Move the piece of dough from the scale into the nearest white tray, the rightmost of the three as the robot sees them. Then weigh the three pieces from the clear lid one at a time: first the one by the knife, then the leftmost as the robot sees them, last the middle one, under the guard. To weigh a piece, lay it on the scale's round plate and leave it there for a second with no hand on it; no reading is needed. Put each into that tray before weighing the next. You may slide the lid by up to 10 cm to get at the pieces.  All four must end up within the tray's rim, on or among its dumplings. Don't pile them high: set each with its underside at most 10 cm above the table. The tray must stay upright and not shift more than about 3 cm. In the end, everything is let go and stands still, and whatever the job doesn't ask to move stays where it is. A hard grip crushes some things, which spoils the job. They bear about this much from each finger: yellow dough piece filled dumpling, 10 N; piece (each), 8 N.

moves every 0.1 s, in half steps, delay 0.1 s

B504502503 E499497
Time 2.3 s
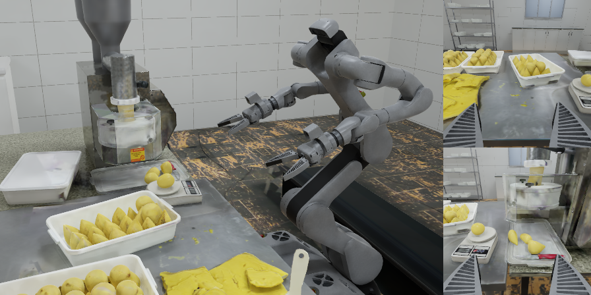C520 R503664759413537466464502593119e659612798 L548663637413535465462499592119e700611697 E500539

B509505505
B513507506
B516510507
B518511507
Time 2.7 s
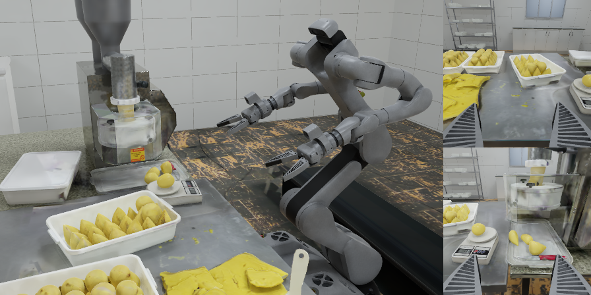C520 R502664758414537466464502593119e658612798 L548663636413535464461499592119e699611697 E500539

B518512507
B519513507
B519513507
B519513507
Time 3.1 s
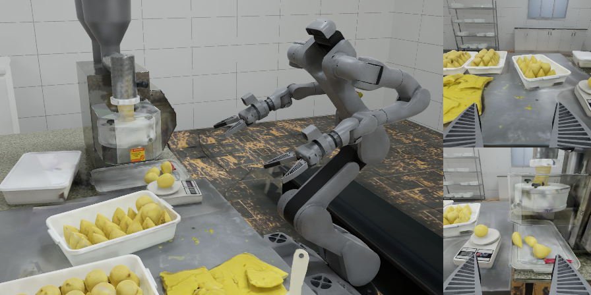C520 R499664753414537464462502593119e654612795 L546663631414535463460499592119e697611695 E500539

B519513507
B519513507
B519512507
B519512507
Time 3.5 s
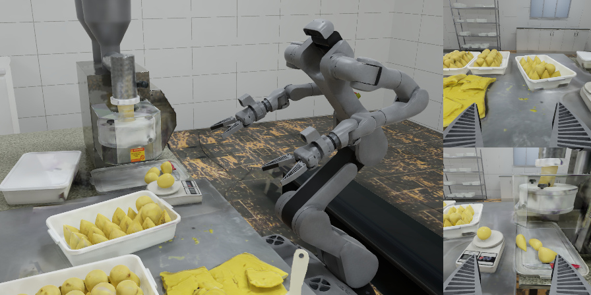C520 R495664747415537463461502592119e650612792 L544664626414535462459499591119e694611692 E500539

B519512507
B519512507
B519513507
B519513507
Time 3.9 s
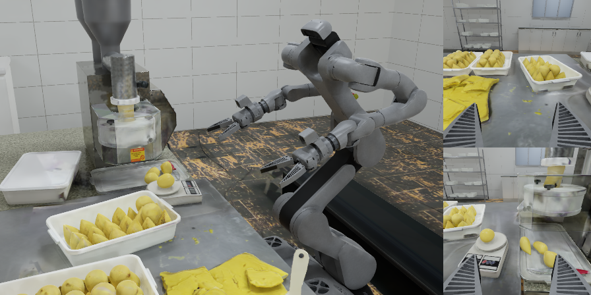C520 R492664742415537462460502591119e646612788 L543664622415535461457499590119e691611689 E500539

B519513507
B519513507
B519513507
B519512507
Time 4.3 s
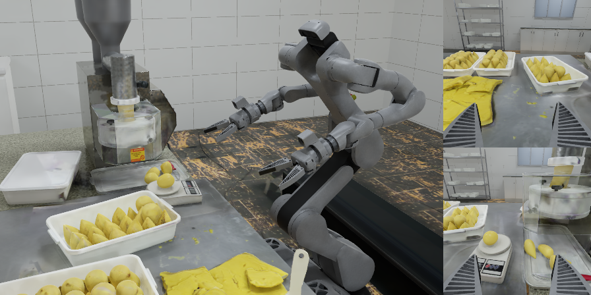C520 R489664736416537461458502591119e642612785 L541664617416535459456499590119e689611687 E500539

B519512508
B519512507
B519513507
B519513507
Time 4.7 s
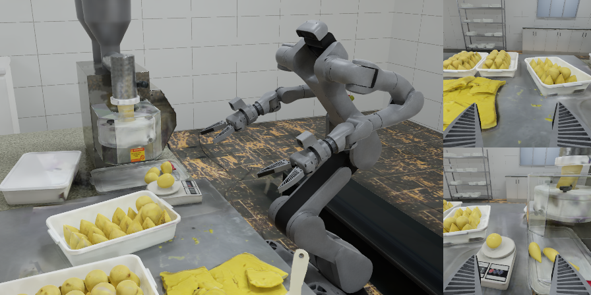C520 R485664730416537459457502590119e638612782 L540664612416535458455499589119e686611684 E500539

B519513507
B519513507
B519512507
B519512507
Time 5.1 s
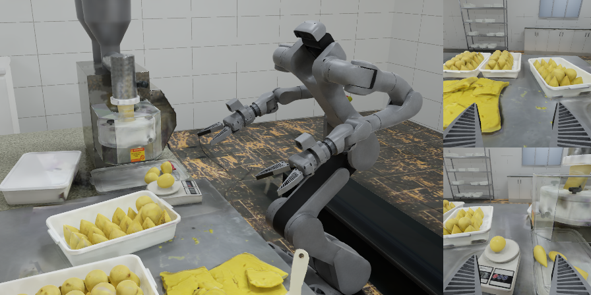C520 R482664724417537458456502590119e634612778 L538664607417535457453499589119e684611681 E500539

B519512508
B519512508
B519513507
B519513507
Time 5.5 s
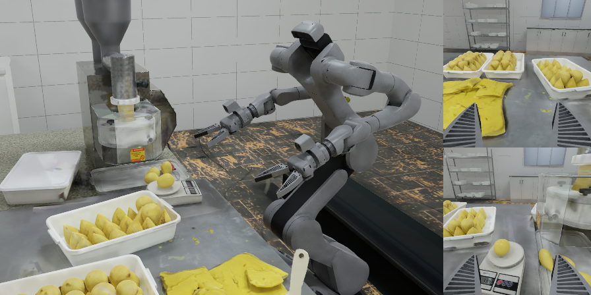C520 R479664719418537457454502589119e630612775 L537664602417535456452499588119e682611678 E500539

B519513507
B519513507
B519512507
B519512507
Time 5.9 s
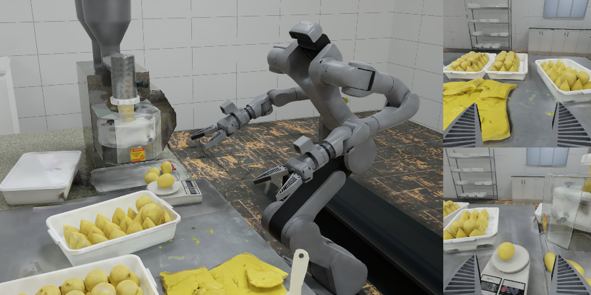C520 R476664713418537456453502588119e627612771 L536664597418535454451499587119e679611676 E500539

B519512507
B519512507
B519513507
B519513507
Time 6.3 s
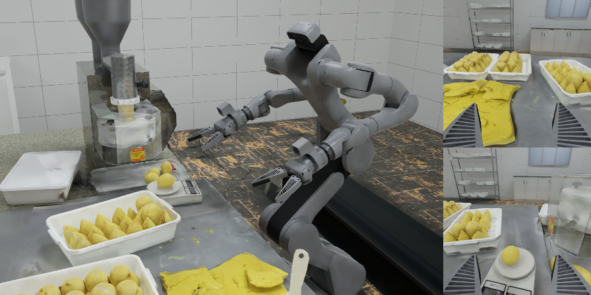C520 R474664707419537455452502588119e623612767 L535664592419535453450499586119e677611673 E500539

B519513507
B519512507
B519512507
B519512507
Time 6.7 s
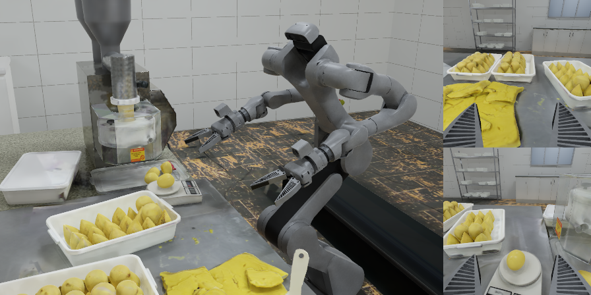C520 R471664701420537453451502587119e619612764 L534664587419535452448499586119e675611670 E500539

B519512507
B519513507
B519513508
B519513508
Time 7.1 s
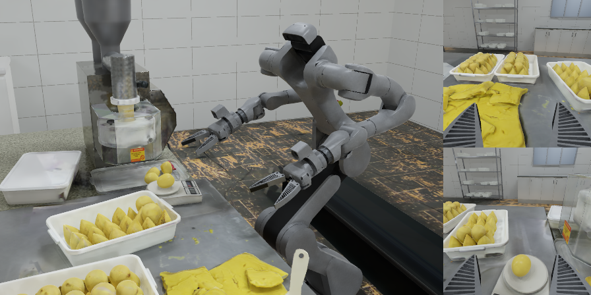C520 R468664696420537452449502586119e616612760 L533664582420535451447499585119e673611667 E500539

B515510505
B511507503
B507505501
B504503501
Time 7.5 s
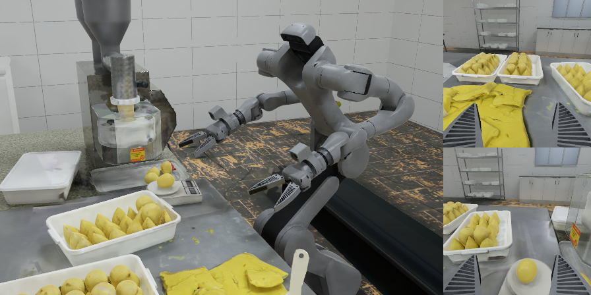C520 R466664691421537451448502586119e613612757 L532664578421535450446499584119e671611664 E500539

hold
hold
hold
R492520505502496497460
R484538511503492495460
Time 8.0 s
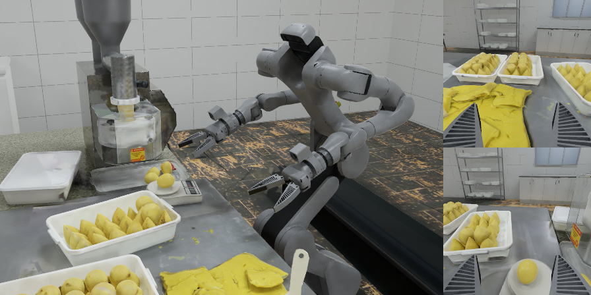C520 R466665691421538451448502585109e612613757 L532664578421535450446499584119e671611664 E500539

R473558514506486494479
R467572515508484491500
R467568512507484493500
R470560510506486494500
